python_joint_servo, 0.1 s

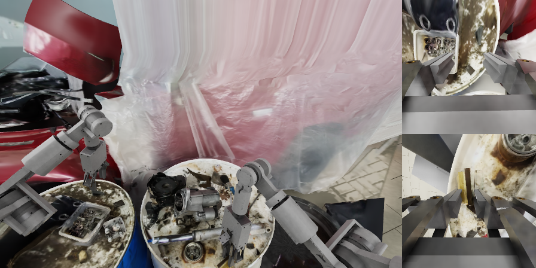R joints 135 -98 -103 -71 25 117 -74, 402 -88 33, -22 10 -97, 87 47 -15, 22. L joints 35 73 -61 -74 -33 120 -120, 644 449 152, 2 23 -97, 98 -17 -2, 53. Torso joints 59. Base. Camera 102 2 786, 82 1 -58, 1 -100 -1
right.servo_j([2.353, -1.713, -1.804, -1.238, 0.444, 2.042, -1.293])
right.gripper.move(0.022)
left.servo_j([0.616, 1.265, -1.068, -1.299, -0.569, 2.086, -2.088])
left.gripper.move(0.053)
torso.move(0.059)
base.move(0.000, 0.000, 0.000)

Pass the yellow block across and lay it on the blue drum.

right.servo_j([2.387, -1.708, -1.788, -1.272, 0.477, 2.089, -1.211])
right.gripper.move(0.000)
left.gripper.move(0.054)
